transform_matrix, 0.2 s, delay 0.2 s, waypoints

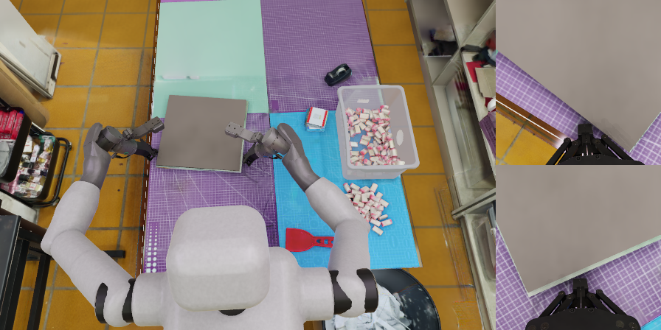R 499 -33 16, 22 38 -90, 88 -47 2, 0. L 536 298 11, 26 -35 -90, -82 -58 -1, 0. Camera -47 -38 1233, 39 0 -92, -4 -100 -2
right matrix: 0.419 0.880 0.224 0.499 0.795 -0.474 0.379 -0.033 0.439 0.019 -0.898 0.016; gripper: 0.000
left matrix: 0.515 -0.817 0.259 0.536 -0.738 -0.577 -0.350 0.298 0.436 -0.011 -0.900 0.011; gripper: 0.000

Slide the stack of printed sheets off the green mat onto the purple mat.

right matrix: 0.359 0.916 0.178 0.476 0.809 -0.400 0.431 -0.055 0.466 -0.010 -0.885 0.022
left matrix: 0.454 -0.864 0.218 0.493 -0.757 -0.503 -0.417 0.232 0.470 0.024 -0.882 0.017
